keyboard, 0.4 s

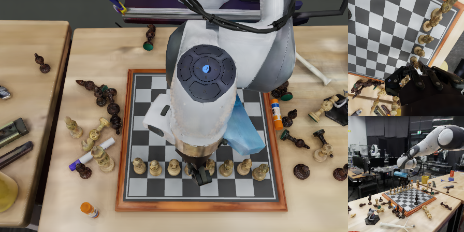R 34 630 200, 0 100 -1, 30 -1 -95, 21. Camera 693, -1 89 45, 100 1 0

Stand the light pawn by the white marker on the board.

> d1 w1 z15
